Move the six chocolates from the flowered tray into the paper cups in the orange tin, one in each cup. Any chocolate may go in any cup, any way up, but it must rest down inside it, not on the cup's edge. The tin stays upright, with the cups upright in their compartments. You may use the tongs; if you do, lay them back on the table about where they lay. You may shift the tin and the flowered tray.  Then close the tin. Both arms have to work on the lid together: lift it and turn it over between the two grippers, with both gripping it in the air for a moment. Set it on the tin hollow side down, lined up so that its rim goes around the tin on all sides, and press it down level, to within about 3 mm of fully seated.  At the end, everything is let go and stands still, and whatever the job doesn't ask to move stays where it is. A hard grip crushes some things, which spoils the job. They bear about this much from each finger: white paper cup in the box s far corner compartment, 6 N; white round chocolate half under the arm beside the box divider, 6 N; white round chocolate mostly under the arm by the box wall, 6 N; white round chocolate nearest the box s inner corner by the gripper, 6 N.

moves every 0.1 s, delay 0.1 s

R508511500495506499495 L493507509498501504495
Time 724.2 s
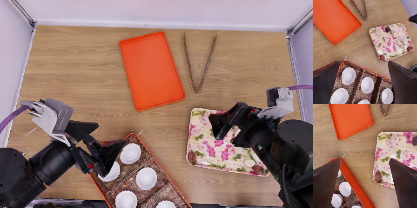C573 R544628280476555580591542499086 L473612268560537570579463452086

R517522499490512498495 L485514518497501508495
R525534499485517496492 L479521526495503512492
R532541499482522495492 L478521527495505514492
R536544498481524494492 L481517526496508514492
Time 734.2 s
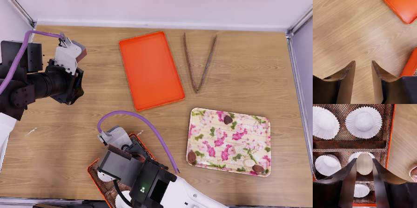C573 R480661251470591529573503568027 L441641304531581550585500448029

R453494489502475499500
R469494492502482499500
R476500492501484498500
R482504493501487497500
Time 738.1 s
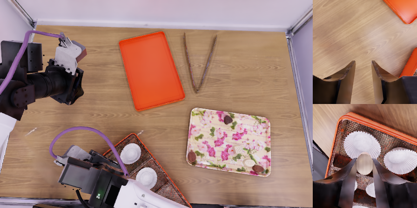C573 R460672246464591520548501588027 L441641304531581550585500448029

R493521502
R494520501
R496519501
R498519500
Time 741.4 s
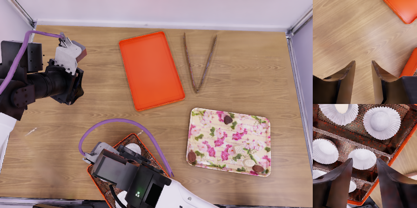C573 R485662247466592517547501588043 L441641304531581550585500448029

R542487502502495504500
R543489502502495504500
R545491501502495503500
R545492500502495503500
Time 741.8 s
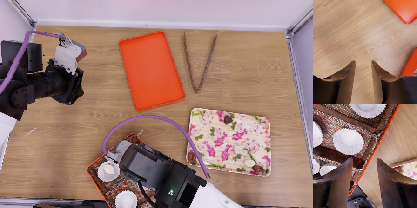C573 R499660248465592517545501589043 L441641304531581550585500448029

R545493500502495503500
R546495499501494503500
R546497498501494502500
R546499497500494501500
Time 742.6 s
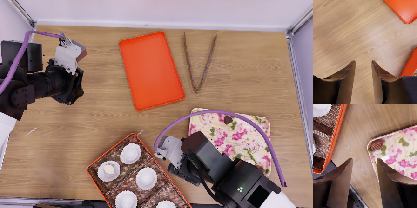C573 R527658252461590518543500590043 L441641304531581550585500448029

R547507491499492500500
R546508490498491500500
R546509490498491500500
R545510490498491500500
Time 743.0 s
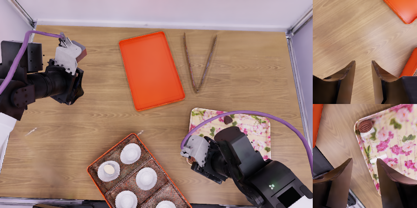C573 R542659253461590519542499591043 L441641304531581550585500448029

R544511489498490500500
R542512488498490500500
R541512488498489501500
R540513487498489502500
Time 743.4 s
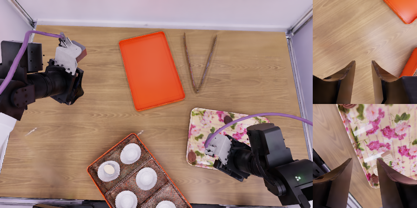C573 R557662254463591518541499591043 L441641304531581550585500448029

R539513487498489502500
R536514487498489502500
R521512488497489503500
R516515488497490503500
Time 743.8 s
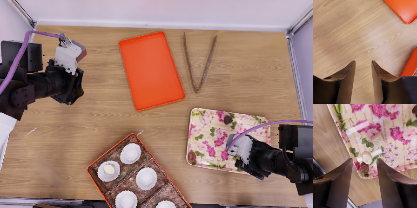C573 R572664255464591518539497592043 L441641304531581550585500448029

R512516488497491504500
R513517488497493504500
R509514489497495504500
R502514490497494505500
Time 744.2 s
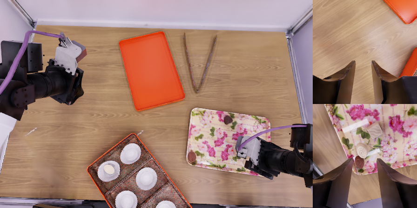C573 R578668254464592516535497594043 L441641304531581550585500448029

R498514491498495505500
R498515491498496505500
R498514492499498504500
R498512494499498504500
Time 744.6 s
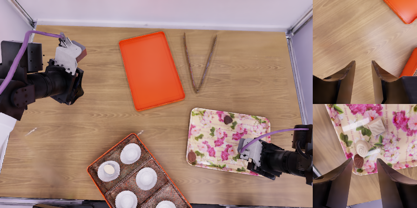C573 R580671253463592514532498595043 L441641304531581550585500448029

R498512495499498504500
R498512495499499504500
R498512494499499505500
R496509493499499505500
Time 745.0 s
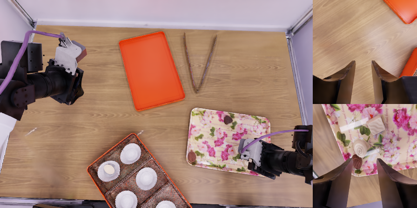C573 R582674254463592514531498595043 L441641304531581550585500448029

R494506494499499505500
R492504494499499504500
R492504493498499505500
R492504492498499505500
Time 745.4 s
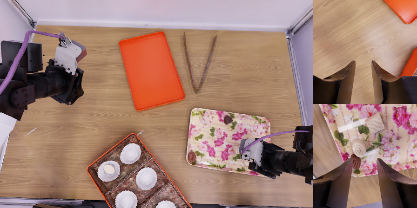C573 R582674254463592515531497595043 L441641304531581550585500448029

R491504492498499505500
R492503493498499504500
R495501494498500503500
R497500496
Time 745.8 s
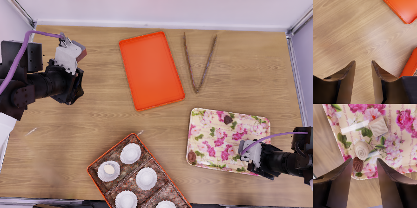C573 R581675253460591514530499595043 L441641304531581550585500448029

R498500496
R499500497
R500500498
hold
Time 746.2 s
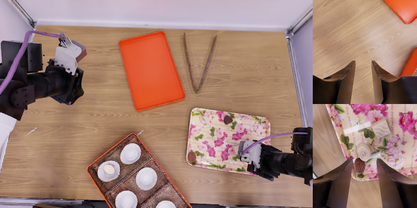C573 R580675252459590512530501595043 L441641304531581550585500448029

hold
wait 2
R501510500500495499500
R501520500500490499500
R501526501500491499500
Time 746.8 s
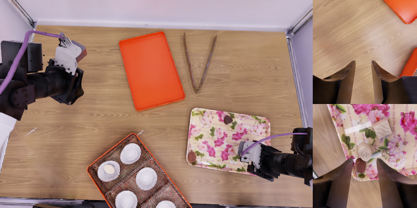C573 R580677251458590510528502596043 L441641304531581550585500448029

R502525504502493498500
R503518508504496498500
R504513510505497497500
R504510510504498497500
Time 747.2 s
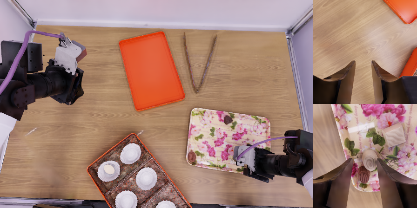C573 R579683250457590507523504597043 L441641304531581550585500448029

R503508509504499498500
R503505507503499498500
R503503506502499498500
R502502506502499498495
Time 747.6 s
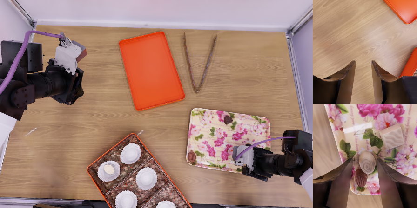C573 R580685251458590508523502597043 L441641304531581550585500448029

R502502505502499498495
R502502505502499498492
R502502504501499499492
R502501502500499499492
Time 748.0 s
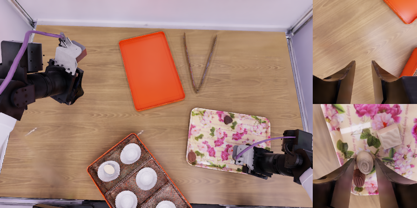C573 R580685252458590509523501597033 L441641304531581550585500448029

R501501501500499499492
R501500501500500499492
R501500501500500499492
R501500501500500499492
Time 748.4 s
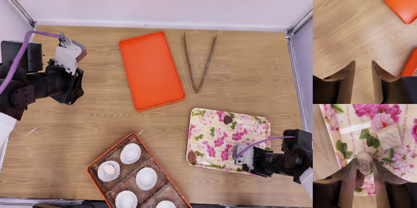C573 R580685252458590509523501597028 L441641304531581550585500448029

R501500501500500499495
R501500501500500499495
R499486499500500499506
R496472498
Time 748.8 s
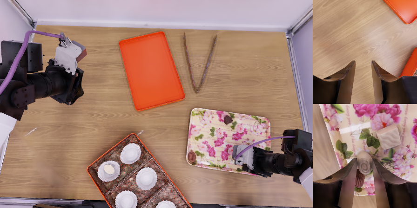C573 R580685252458590509522501597027 L441641304531581550585500448029

R491459495
R486448492501500500500
R476453483499499501500
R468461474496498502500
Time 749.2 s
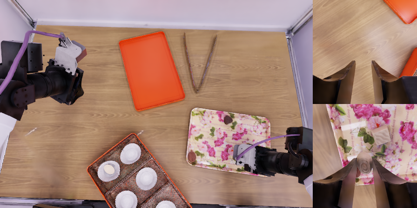C573 R577674253460591512518495598027 L441641304531581550585500448029

R462471469494497502500
R461475468494497502500
R473481477495500502500
R474482479496501502500
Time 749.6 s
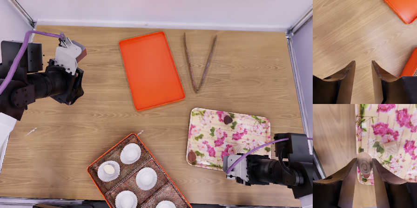C573 R565668245458591505507498600027 L441641304531581550585500448029

R472482479497501501500
R476484484
R473482482499501501500
R473483482498502501500
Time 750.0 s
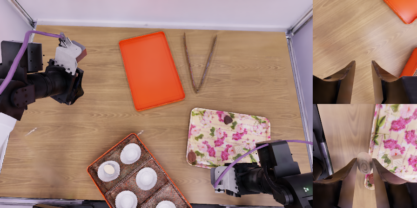C573 R558665240458591501502499600027 L441641304531581550585500448029

R478485486
R473484484500501501500
R472484485500503501500
R476486489501502501500
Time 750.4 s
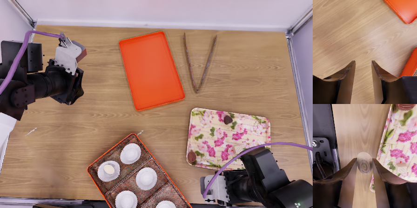C573 R549663234460591496495502600027 L441641304531581550585500448029

R472485489501502502500
R470485491502504503500
R474486494502503503500
R469486492502502504500
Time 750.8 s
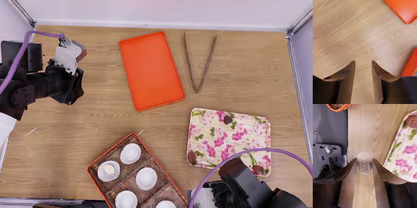C573 R541661227461592492486503599027 L441641304531581550585500448029

R467487493502503503500
R470488495502502503500
R466488492502501504500
R464488493502502504500
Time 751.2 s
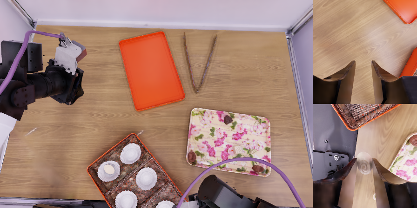C573 R534661223462592490483504599027 L441641304531581550585500448029

R469488495502502505500
R463489492502500505500
R462489492502501505500
R467489495502501505500
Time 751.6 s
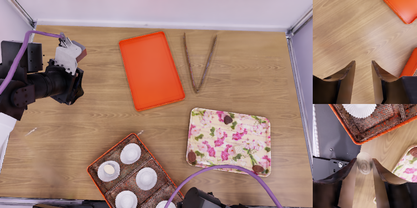C573 R526661219464593489478503598027 L441641304531581550585500448029

R462489491502500506500
R460489491502500506500
R465489494501501506500
R460490490501499506500
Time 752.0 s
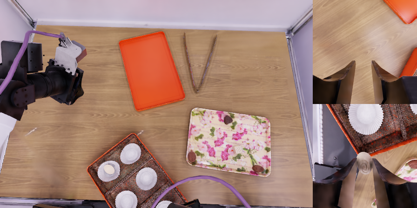C573 R516661214465593486471503596027 L441641304531581550585500448029

R459490490501499506500
R465488492501500506500
R460489489500498507500
R460489489500499507500
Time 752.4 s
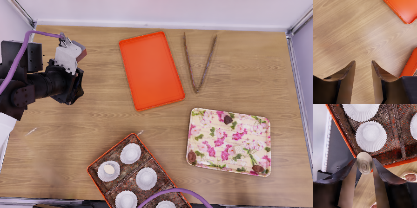C573 R509662210466593485467503594027 L441641304531581550585500448029

R464488491500499506500
R464494489500499506500
R469498492500500506500
R469500492500500506500
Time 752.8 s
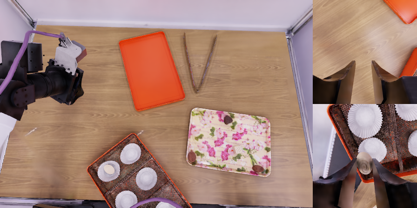C573 R501663206466593483463503593027 L441641304531581550585500448029

R473497494500501506500
R477497497500502507500
R480497500500503507500
R482499500500503507500
